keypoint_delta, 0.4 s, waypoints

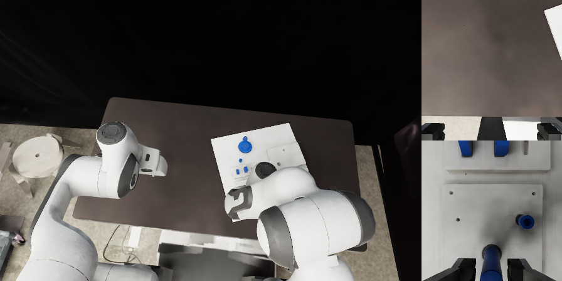R 188 1142 314, 0 100 0, 97 0 23, 27. L -223 879 315, 0 100 1, 99 0 -10, 78. Camera 1189, 1 90 44, 100 -1 0

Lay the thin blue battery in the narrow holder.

R508466502495499498504499500
